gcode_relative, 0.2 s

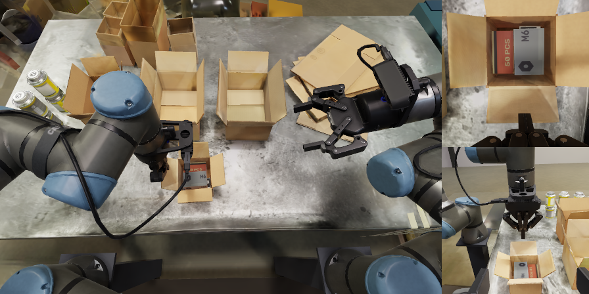R 301 -173 348, -5 94 -34, 100 5 0, 87. L 283 135 185, 0 0 -100, -100 -6 0, 0. Camera 72 -7 749, 43 -2 -90, -2 -100 1

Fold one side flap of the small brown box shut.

T1 G91 G1 X0.0 Y0.0 Z0.0 A0.0 B0.0 C0.0 S87.6
T2 G91 G1 X-0.6 Y9.9 Z-7.5 A0.0 B0.0 C0.0 S0.0
